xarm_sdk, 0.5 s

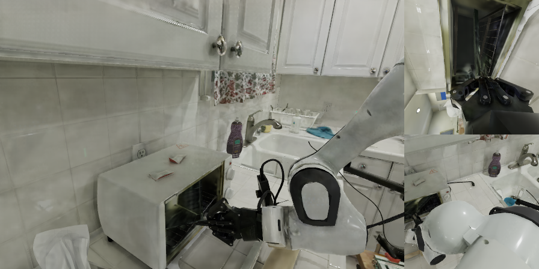R 627 76 100, 97 -4 -25, -25 -9 -96, 4. Camera 484 503 471, 31 -90 -29, -94 -34 4
arm.set_servo_cartesian([626.7, 76.5, 100.4, -104.6, -5.5, -90.7])
arm.set_gripper_position(37)

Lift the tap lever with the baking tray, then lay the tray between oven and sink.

arm.set_servo_cartesian([626.8, 73.2, 102.3, -104.6, -5.8, -91.1])
arm.set_gripper_position(4)
